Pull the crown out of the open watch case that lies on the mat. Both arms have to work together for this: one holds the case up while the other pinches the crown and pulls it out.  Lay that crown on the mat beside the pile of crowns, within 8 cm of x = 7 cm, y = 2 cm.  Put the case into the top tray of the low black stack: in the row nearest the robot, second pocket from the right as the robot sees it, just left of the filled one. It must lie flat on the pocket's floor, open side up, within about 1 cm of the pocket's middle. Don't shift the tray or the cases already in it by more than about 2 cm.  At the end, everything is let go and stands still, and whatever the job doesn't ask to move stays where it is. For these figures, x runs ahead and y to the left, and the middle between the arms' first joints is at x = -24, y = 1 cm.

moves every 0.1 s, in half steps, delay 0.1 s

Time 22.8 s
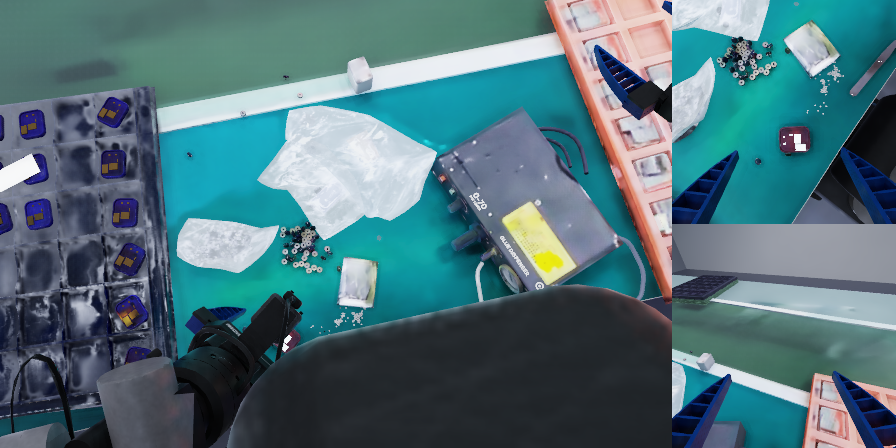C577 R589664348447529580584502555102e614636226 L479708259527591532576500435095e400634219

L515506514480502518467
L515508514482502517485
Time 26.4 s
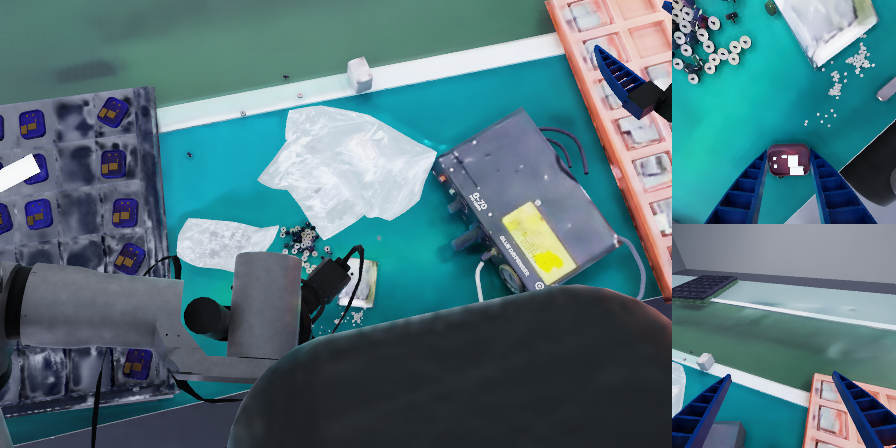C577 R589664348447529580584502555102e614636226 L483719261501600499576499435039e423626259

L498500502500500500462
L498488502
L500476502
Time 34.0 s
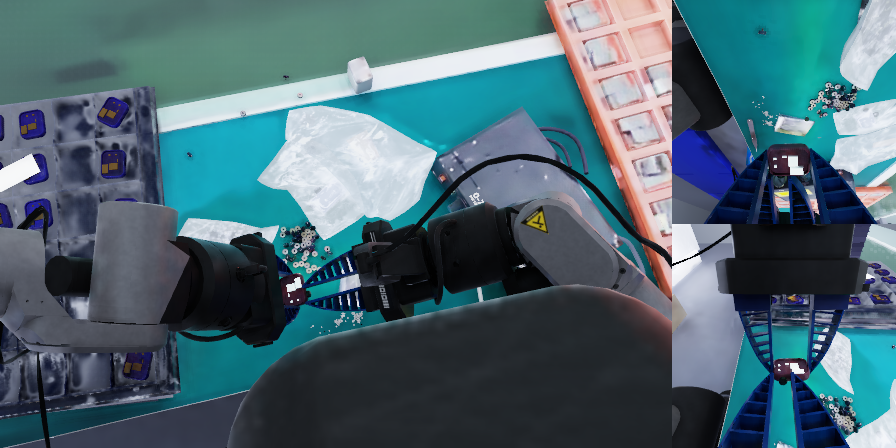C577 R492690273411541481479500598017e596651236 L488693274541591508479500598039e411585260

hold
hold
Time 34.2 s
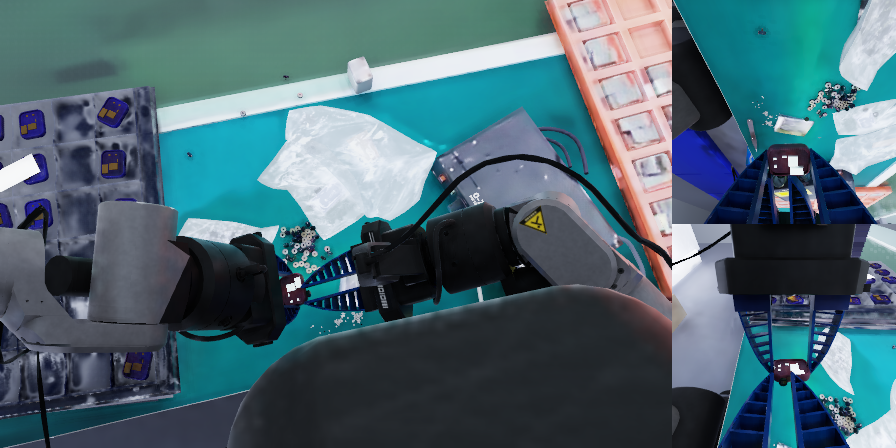C577 R492690273411541481479500598017e596651236 L488693274541591509479500598039e411585260

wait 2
R500500500500502500483
R500500500500502500483
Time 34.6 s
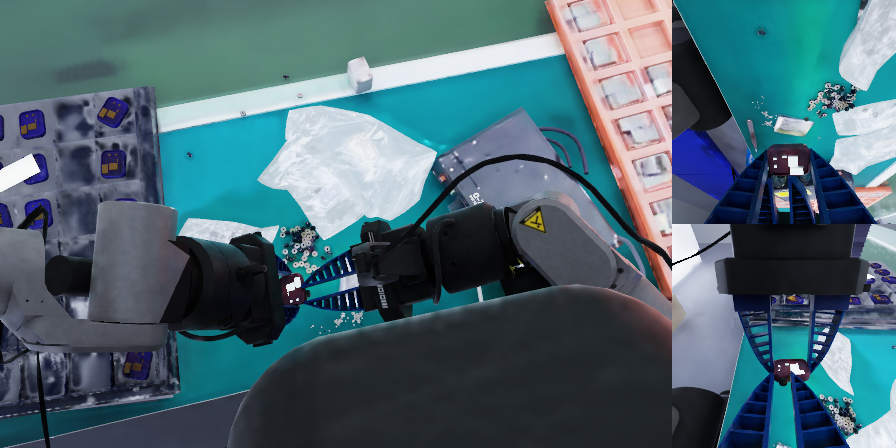C577 R491690273411541482480499598011e596651236 L488693274541591509479500598039e411585260

R501500496498500500494
hold
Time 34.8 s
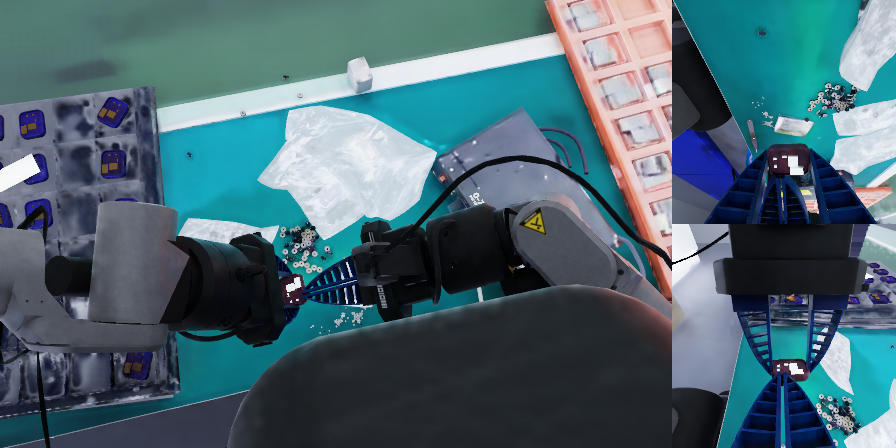C577 R491690273411541482480500598002e596651235 L488693274541591509479500598039e411585260

hold
hold
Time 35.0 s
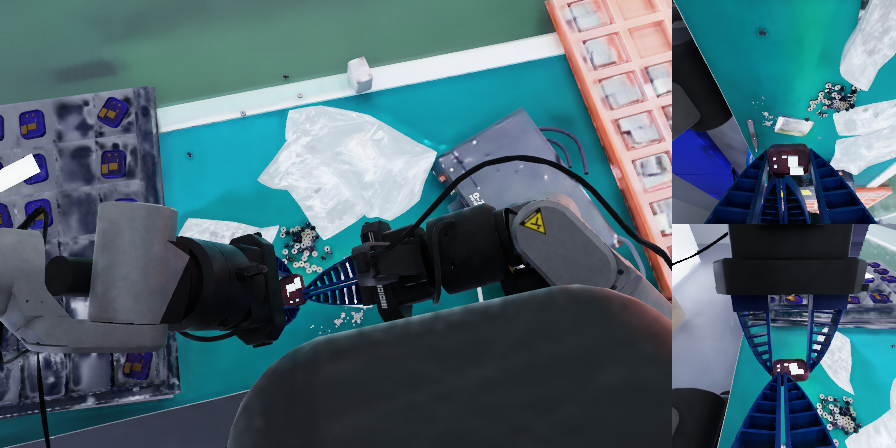C577 R491690273411541482480500598002e596651235 L488693274541591508479500598039e411585260

R502500500
R506498501
R512494503
R514494503
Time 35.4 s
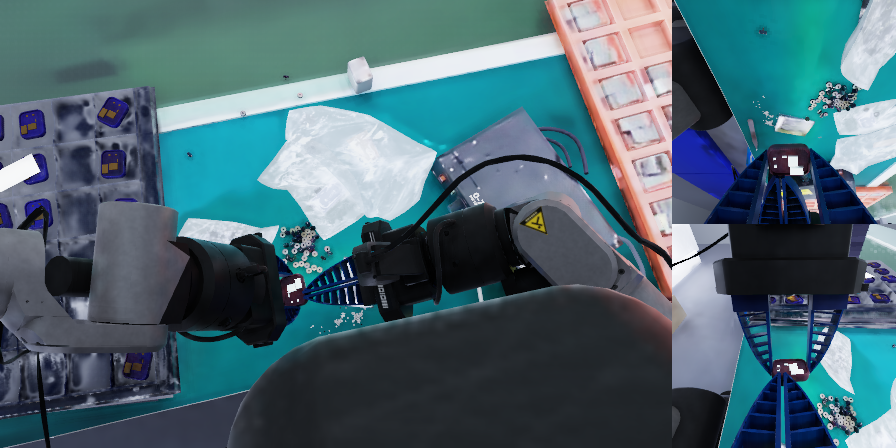C577 R492690273411541482480500598002e596651235 L489693274541591508479500598039e411585260

R511496504
R511496504
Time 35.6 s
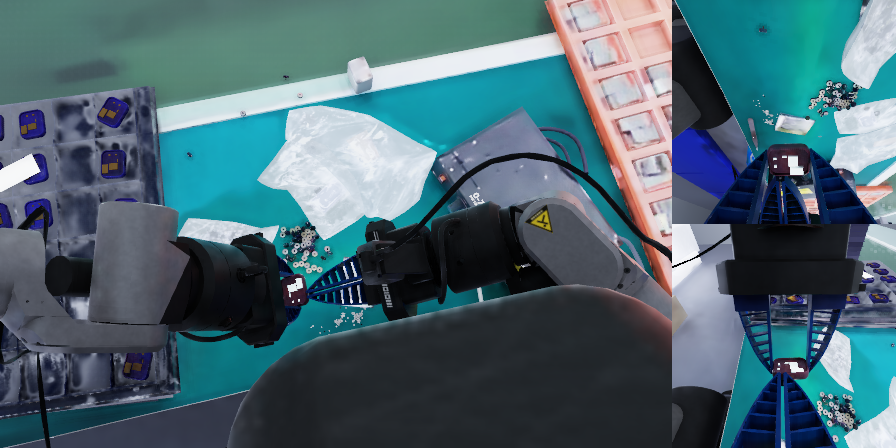C577 R493689273411541481480501598002e597650235 L489693274542591508480500598039e411585260

R513494505
R515494505
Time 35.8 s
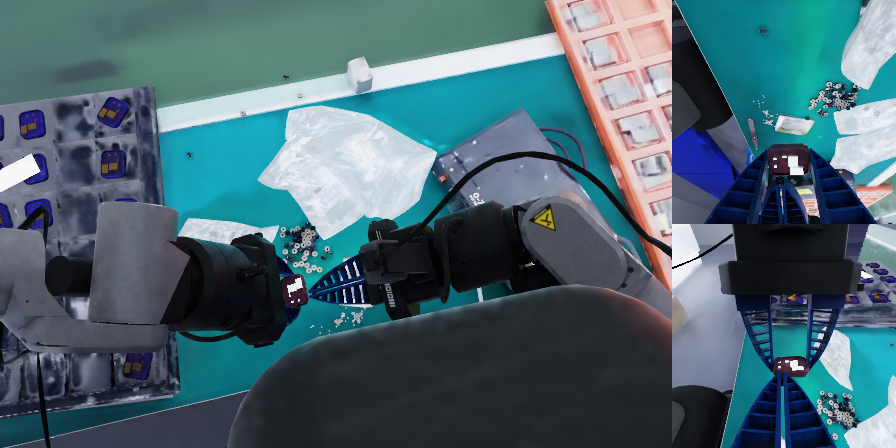C577 R494689273411541481480501598002e598650235 L489693274541591508480500598039e411585260

R513496507
R509498506
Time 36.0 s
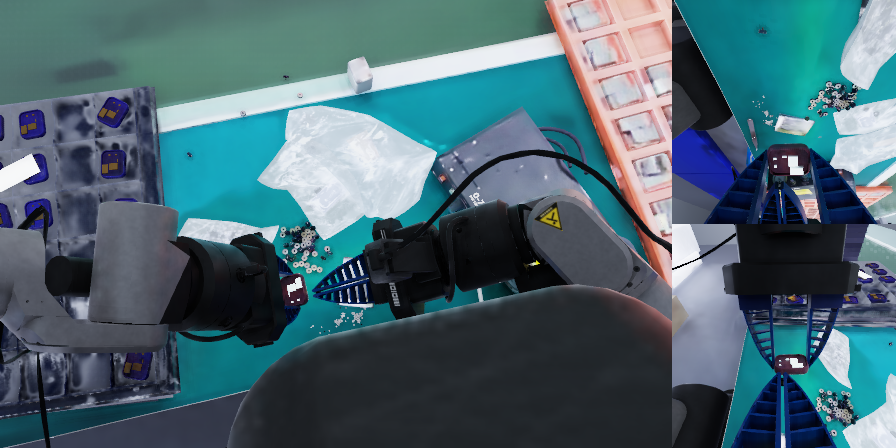C577 R495688273411541481480501598002e598649235 L488693274541591508479500598039e411585260

R505500505
R503500503
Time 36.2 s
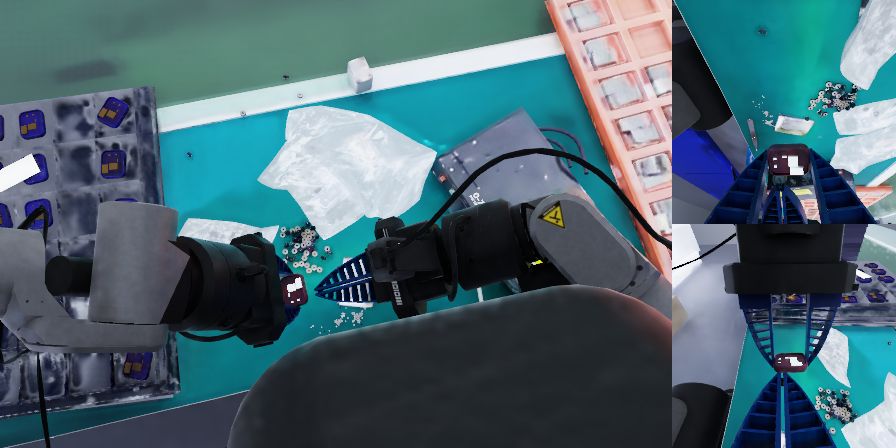C577 R495688273411541481480501598003e599649235 L488693274541591508479500598039e411585260

R503500503
R503500503
R503500505
R502500502
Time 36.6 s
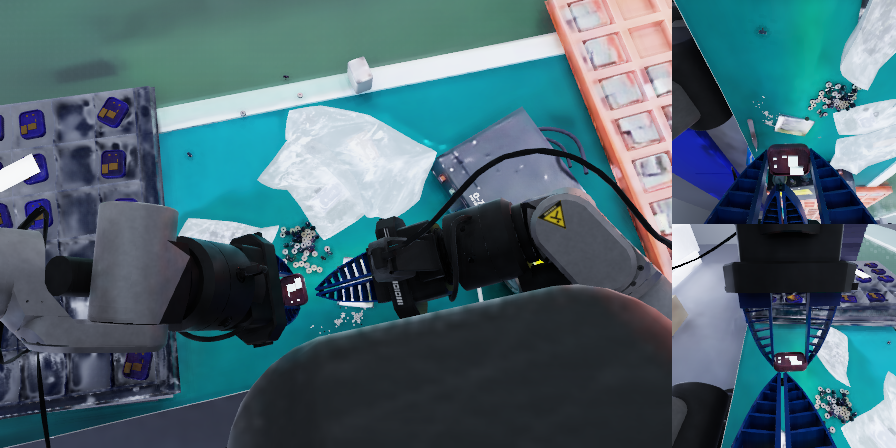C577 R496688273411541482480500598003e599649235 L488693274541591508479500598039e411585260

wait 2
L491500502e491502492
L466500505501492504490e473504476
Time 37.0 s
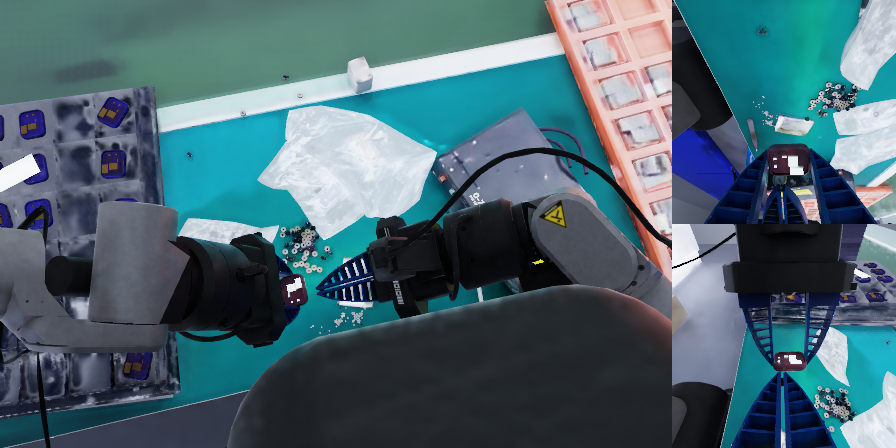C577 R496688274411541482480500598003e599649235 L488693274541591508480500598039e410585260

L431502508500480508490e451508454
L402504499496472511490e435508431
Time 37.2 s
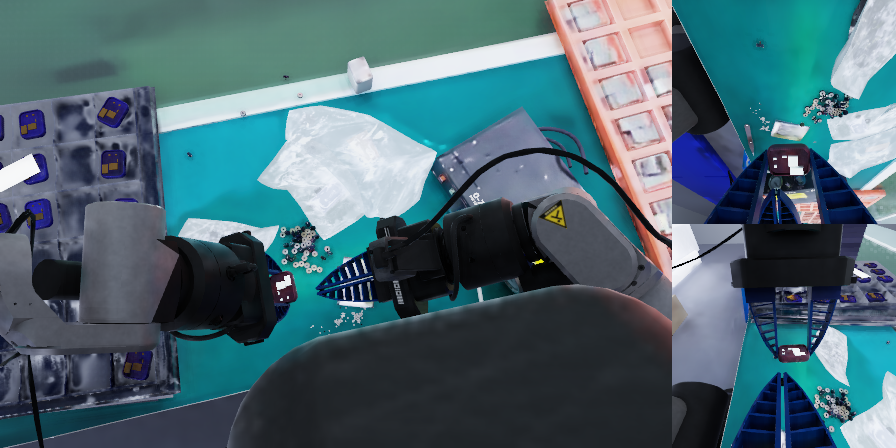C577 R496688274411541482480500598003e599649235 L483693275538592511475499597039e407585257

L372506489492468517490e429506411
L353504470491466521490e431500395
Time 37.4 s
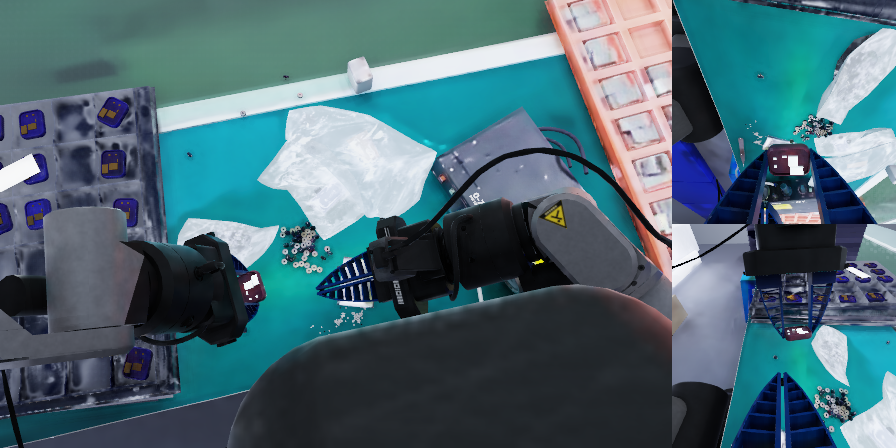C577 R496688274411541482480500598003e599649235 L471694275532594513466499594039e400586249

L343502450487466524490e441494387
L343498429484468525490e453486385
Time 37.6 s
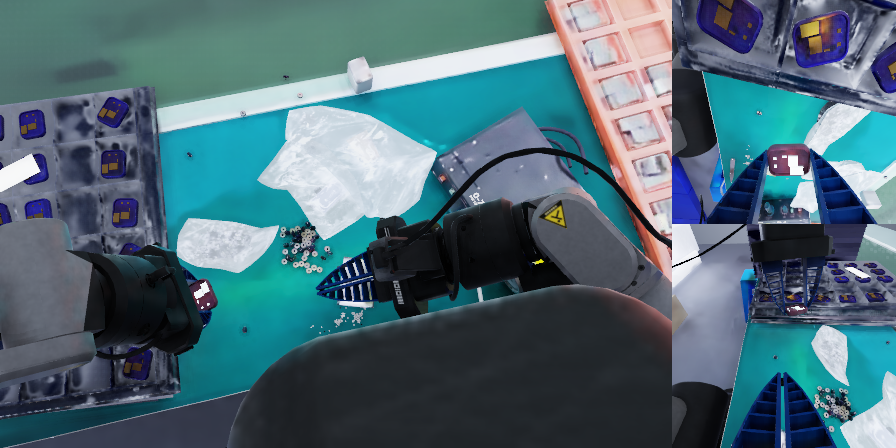C577 R496688274411541482480500598003e599649235 L455694271522597512455499589039e394586238

L354492419482470525490e468478391
L377486416483476523490e482476406
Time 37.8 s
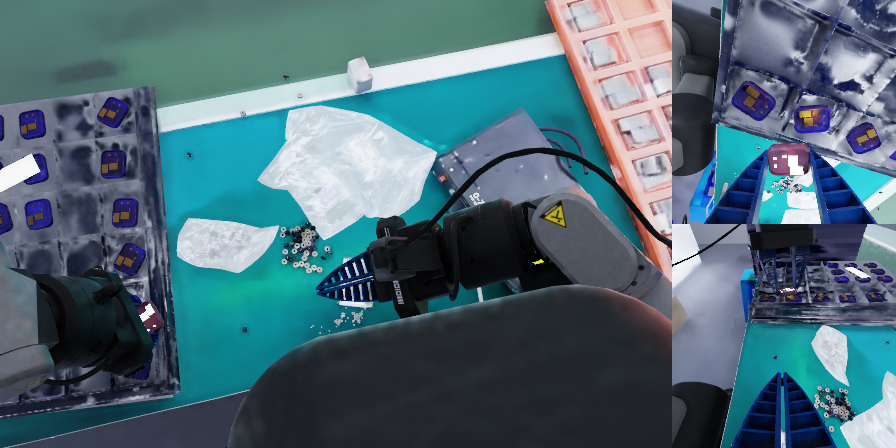C577 R496688274411541482480500598003e599649235 L439694264511599508445499583039e389584227

L409486429486484517490e491478428
L449490454492490510490e497486458
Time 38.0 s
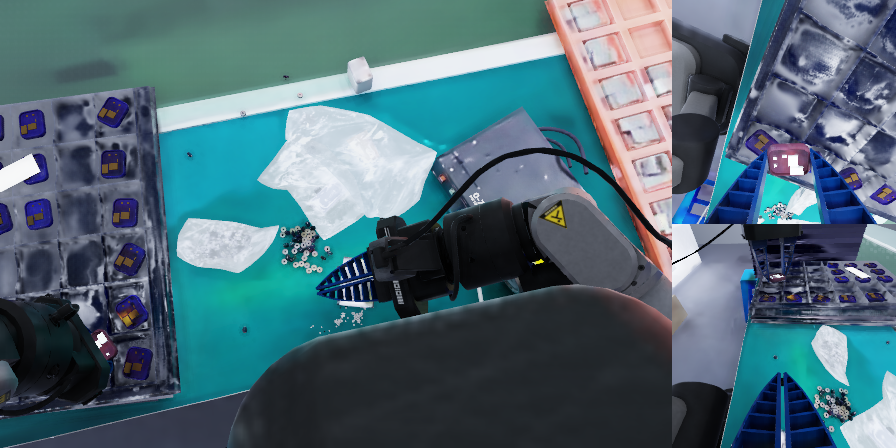C577 R496688274411541482480500598003e599649235 L427692255503600503439500579039e388581218

L481496482497496503490e499494484
L499498496
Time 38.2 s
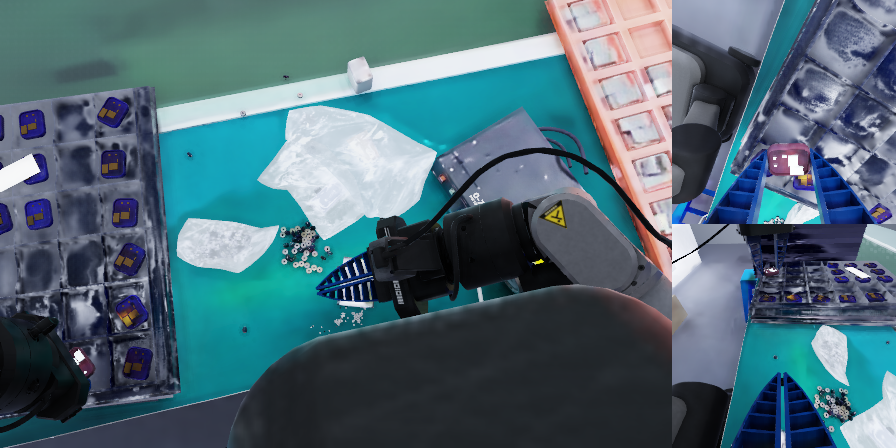C577 R496688274411541482480500598003e599649235 L422691252500600500436500577039e387580214

hold
hold
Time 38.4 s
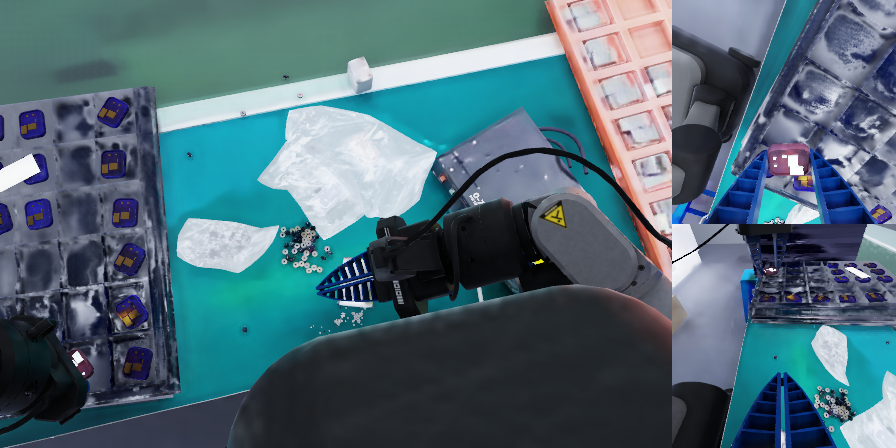C577 R496688274411541482480500598003e599649235 L422691251500600500436500577039e387580214

hold
R498506502500500498498e498500502
R495526503500502490498e493504505
R491550504498506481498e488506508
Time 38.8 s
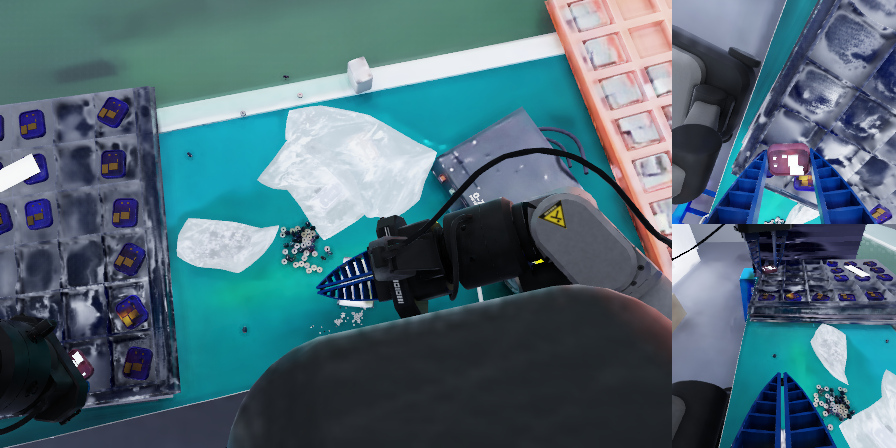C577 R496690274412544483481500598003e599649235 L422691251500600500436500577039e387580214

R485562505497508475498e481510510
R484570509500510473498e477512513
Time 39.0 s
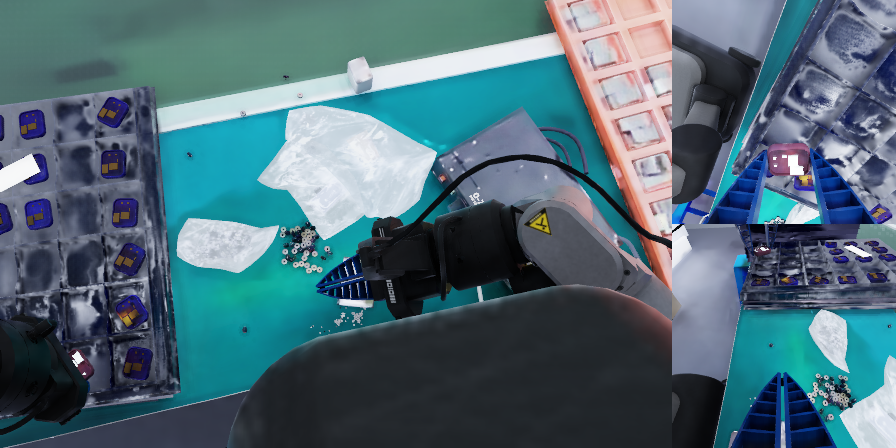C577 R496696275415551485484503599003e597650236 L422691251500600500436500577039e387580214

R483566513504512474498e477512513
R484560515504512474498e477510513
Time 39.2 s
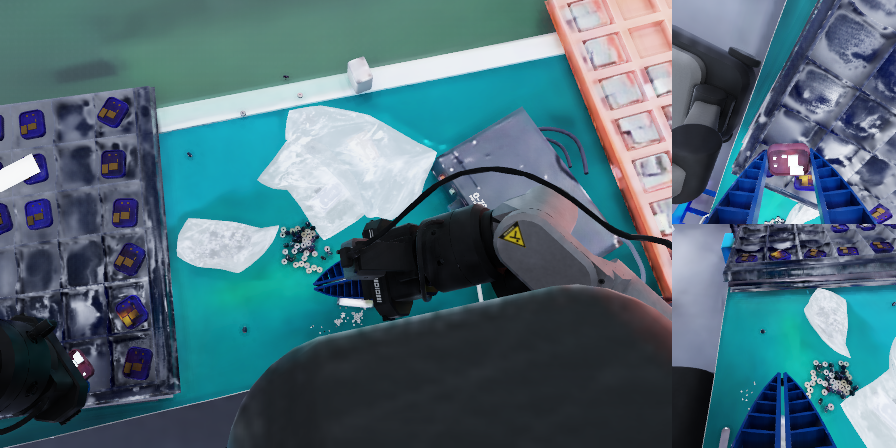C577 R495704277421560490489503599003e595651238 L422691251500600500436500577039e387580213

R484544515506510481498e477510513
R484532515507508487498e481508510
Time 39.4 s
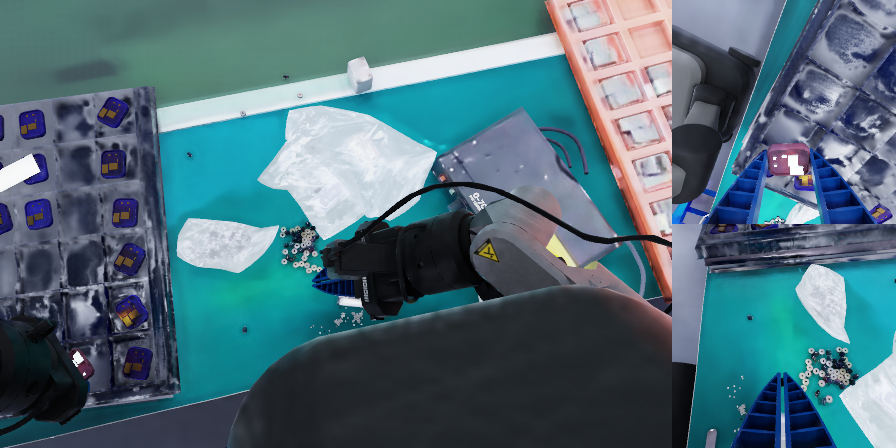C577 R494710279426567495495502600003e593652239 L422691251500600500436500577039e387580213

R489518506504504493498e488504508
R492506500e493502505
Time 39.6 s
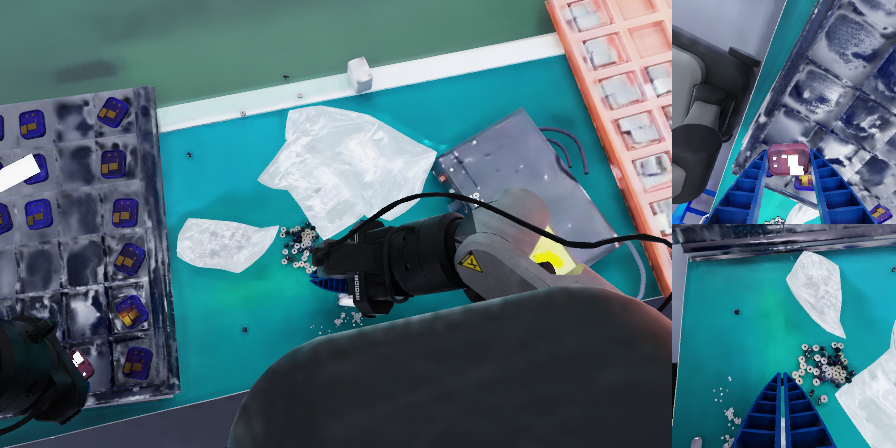C577 R493713281429570498497500600003e592652239 L422691251500600500436500577039e387580213

R495500497
R497500497
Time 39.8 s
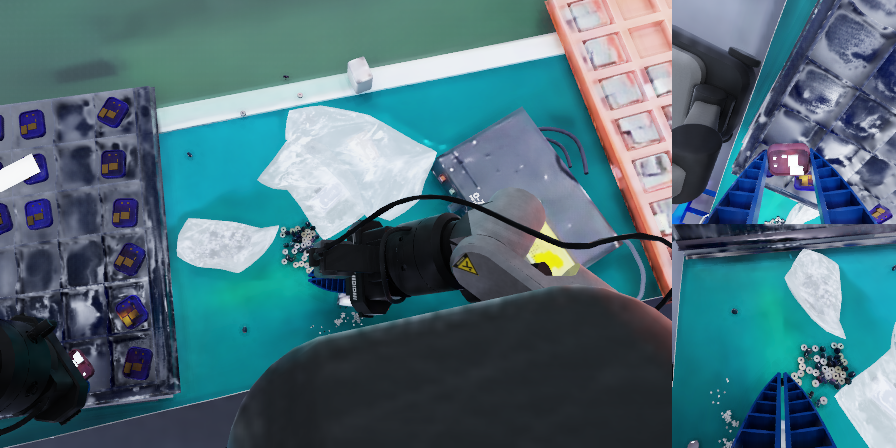C577 R493713281429571499498499600003e592653240 L422691251500600500436500577039e387580213

R497500497
R497498497
R497498497
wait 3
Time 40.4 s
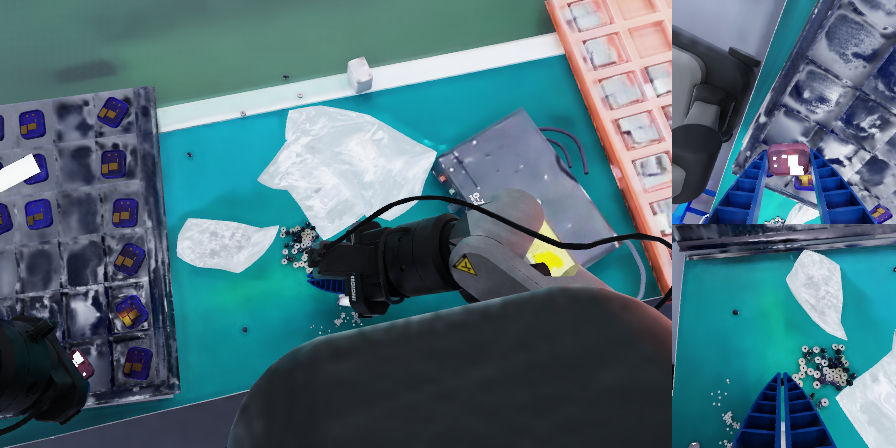C577 R492713281429571498497500600003e591653240 L422691251500600500436500577039e387580214

hold
R500504500 L498510502
R502508498 L495520503500502500490
R504512499 L496524501
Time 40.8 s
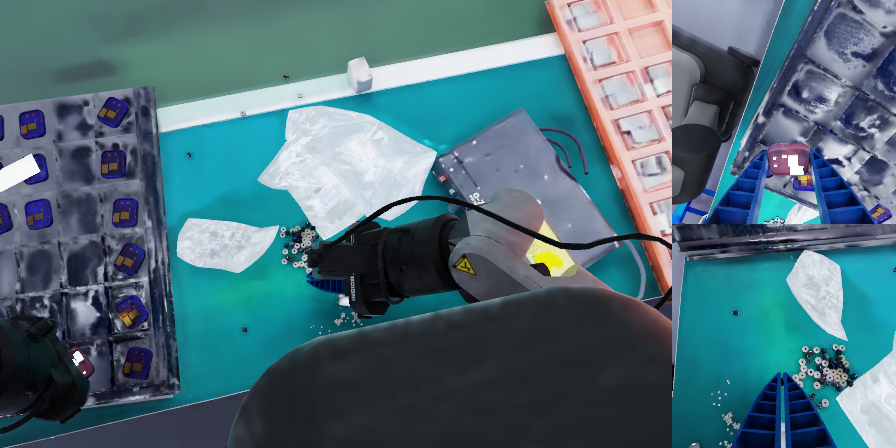C577 R492713281429571498497499600003e591653240 L422692252500600501437500577039e387580214

R504512499 L498522502498502502490
R504510499 L498518502
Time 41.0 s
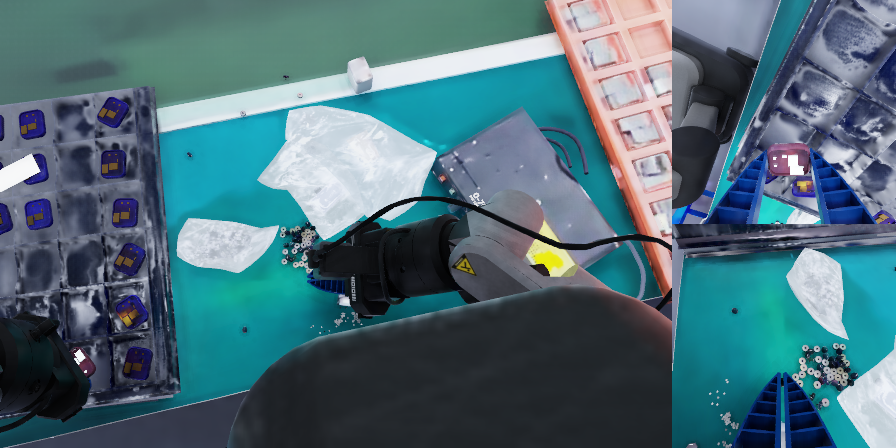C577 R493714281429571499497499600003e591653240 L422694252500600501437500578039e387582215

R502508498 L498516502500502500490
R502508498 L496516499
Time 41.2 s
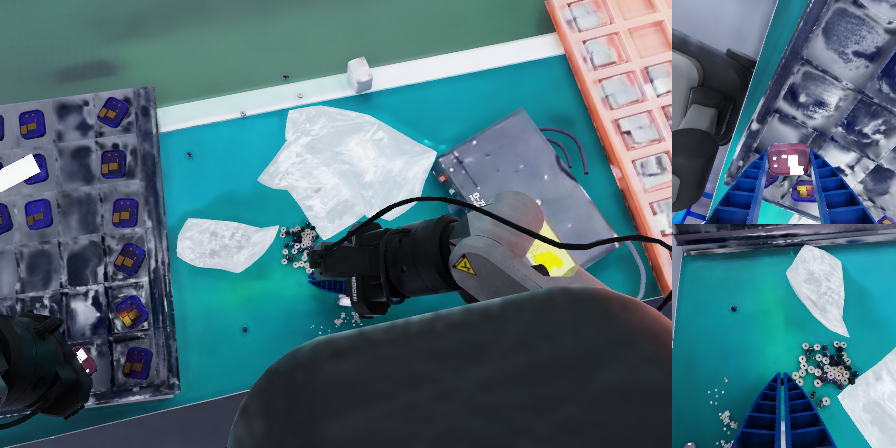C577 R493715281429571499497499600003e591653239 L422696252500600500438500578039e387583217

R502508498 L496516499
R502508498 L498514500498502500490
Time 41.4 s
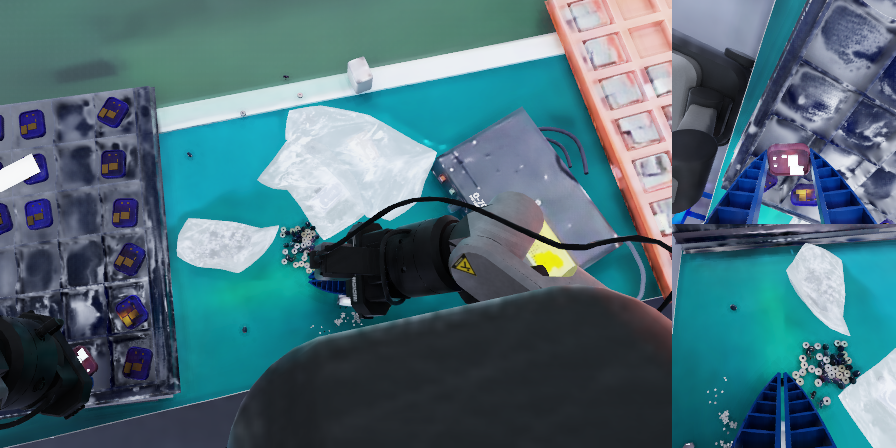C577 R493716281429571499497499600003e591653239 L421697252500600501438499578039e387583217

R502506498 L500512500
R500506498 L500512498e498516500
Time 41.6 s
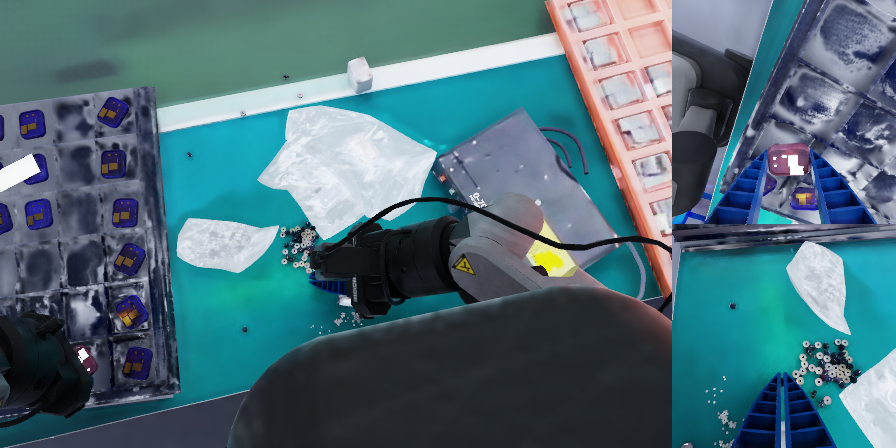C577 R493716281429571499497499600003e591653239 L421699253500600500439500579039e387584217

R500506498 L500512498e498516498
R502506498 L500512498
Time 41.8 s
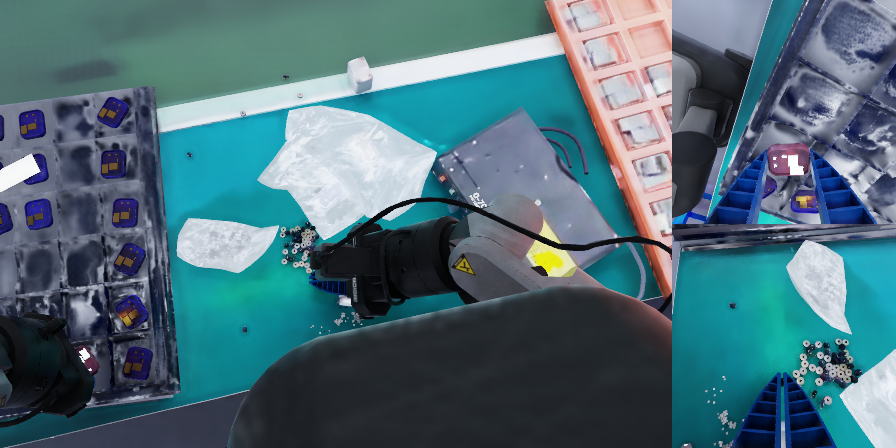C577 R493717281429571498497499600003e591653239 L421700252500600500439500579039e387585218

R502506498 L500510500
R502504498 L500508502
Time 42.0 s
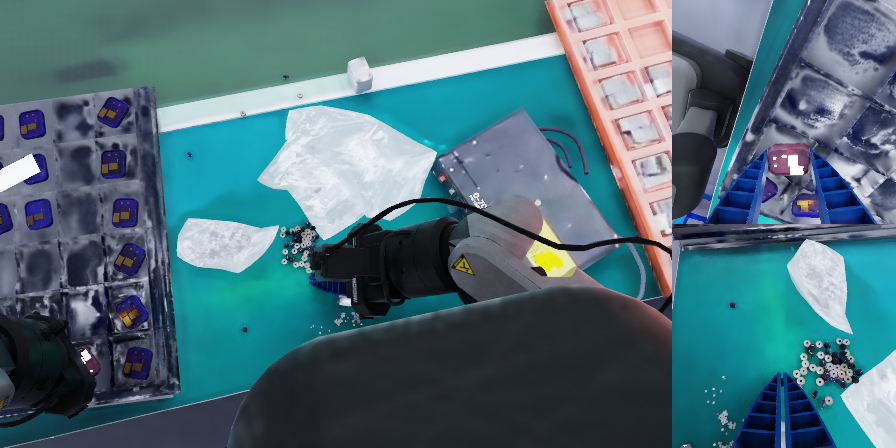C577 R493717281429571498497499600003e591653239 L421701252500600500439500579039e387586218

R500504498 L500508500
R500506498 L500510500
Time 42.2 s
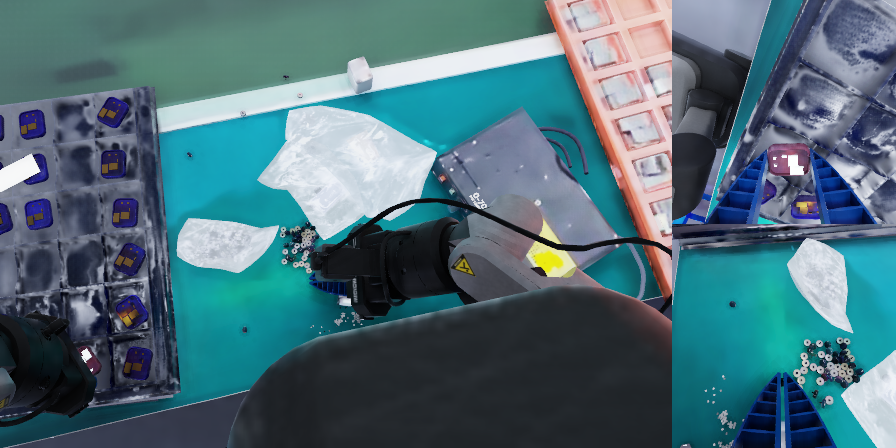C577 R493717281429571498497499600003e591653239 L421701253500600500439500579039e387586218

R502506498 L500512498
R502504500 L500512498
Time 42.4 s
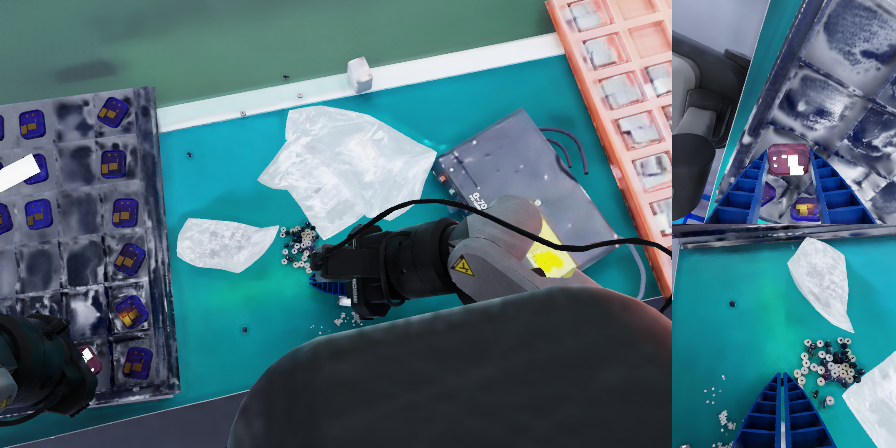C577 R493718281429571498497499600003e591653239 L421702253500600500439500579039e387587218

R500504500 L500510498
R500506500 L500510500
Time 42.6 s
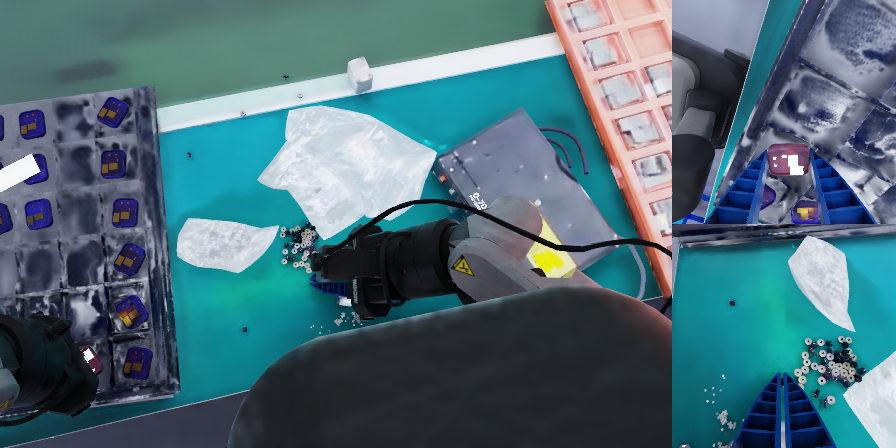C577 R493718281429571498497500600003e591653239 L421703253500600500439500579039e387587219

L500506500
hold
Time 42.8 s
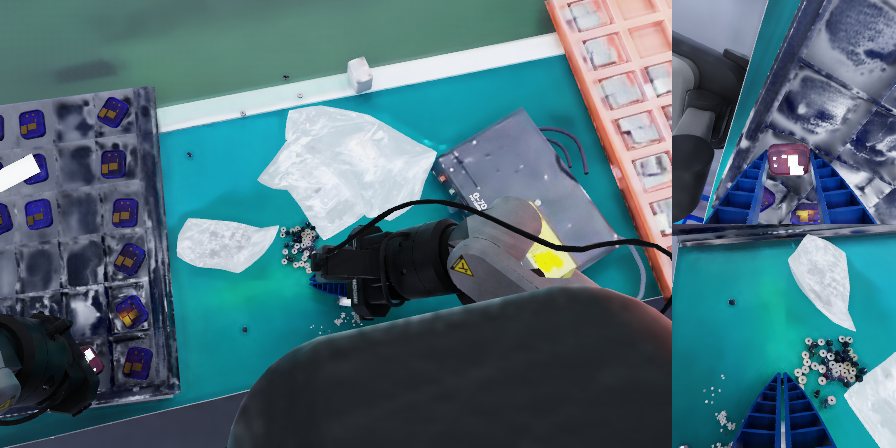C577 R493718281429571498497500600003e591653239 L421704253500600500439500579039e387588219

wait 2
R500500500500500500514 L500502498500500500514
R500500500500500500512 L500502498500500500507
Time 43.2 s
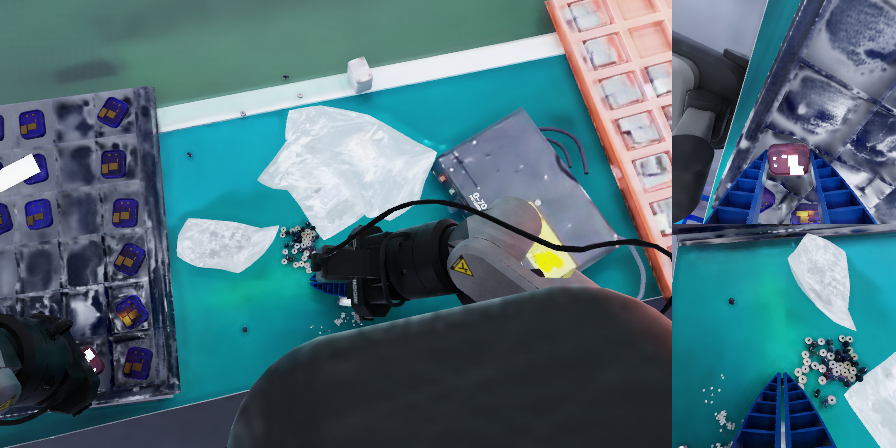C577 R493718281429571498497500600004e591653239 L421704253500600500439500579039e387588219

R500500500500500500508 L500502498500500500505
hold
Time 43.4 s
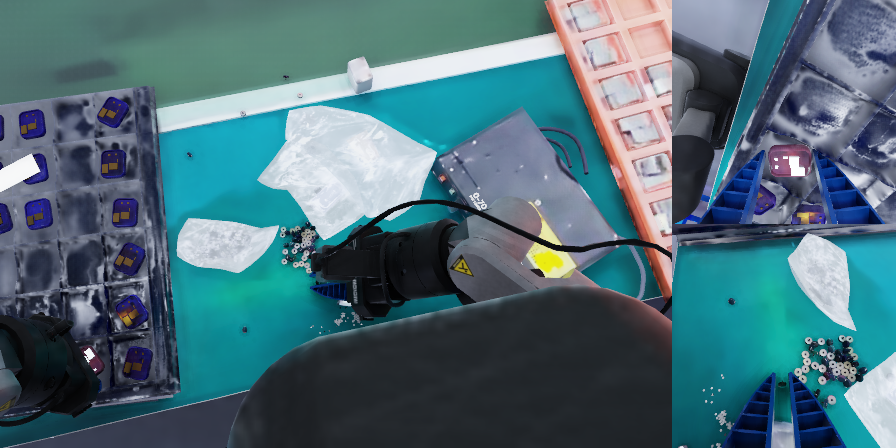C577 R493718281429571498497500600013e591653239 L421704252500600500439500579046e387588219

hold
hold
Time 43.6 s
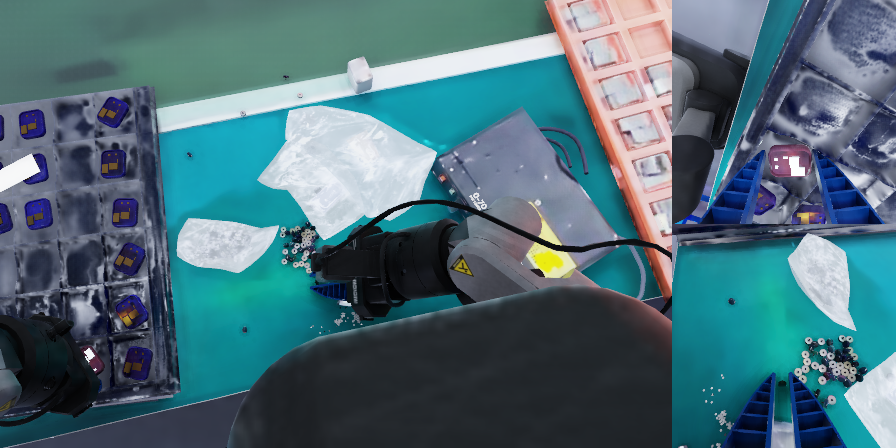C577 R493718281429571498497500600013e591653239 L421704252500600500439500579046e387588219

R504488501 L502488500
R508478500 L502476500
R510484502 L497480503
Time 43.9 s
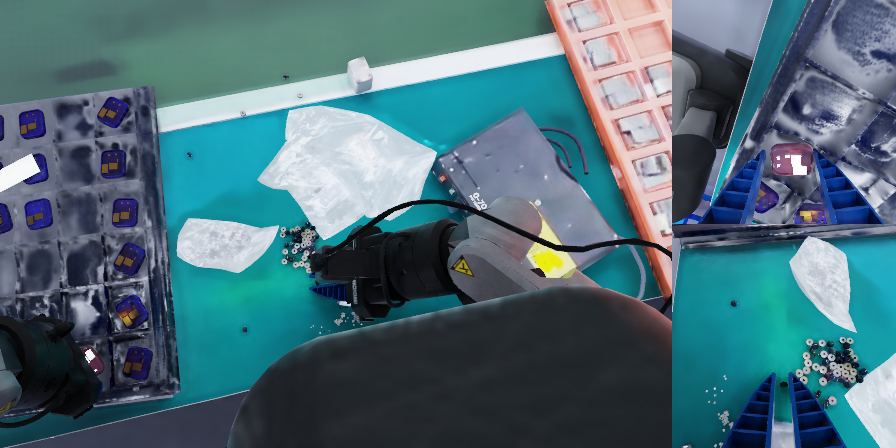C577 R493717280429571498497500600013e591653239 L421703252501600499439501579046e387588219

R511484504 L497482505
R514476503 L497476503
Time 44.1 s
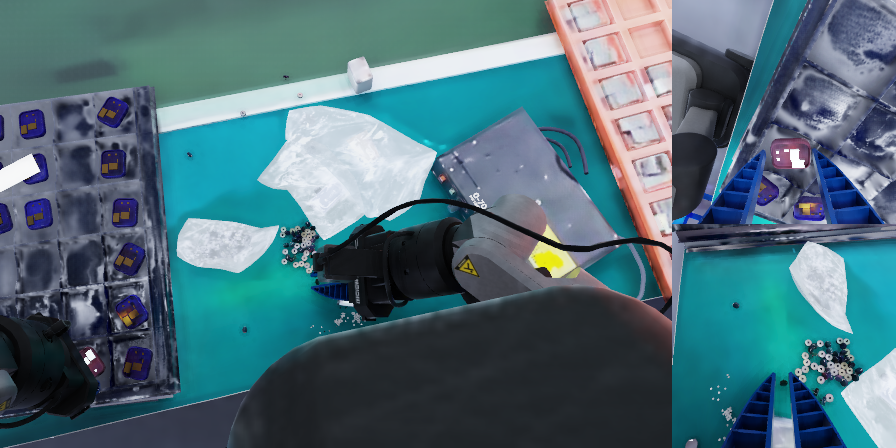C577 R494715280429570498497500600013e592652239 L421701252501600500439501579046e387586218

R513472505 L497472505
R514472503 L497472503
